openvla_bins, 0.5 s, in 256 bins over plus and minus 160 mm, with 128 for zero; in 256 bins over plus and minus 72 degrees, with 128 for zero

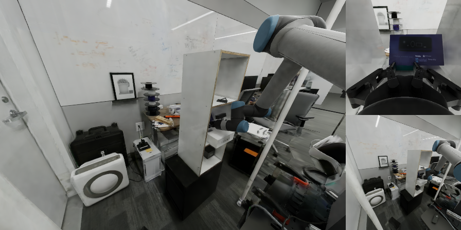R 275 70 905, -54 -1 84, 83 -20 52, 52. Camera 216, 2 -91 -40

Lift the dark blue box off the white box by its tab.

128 128 128 129 128 128 255
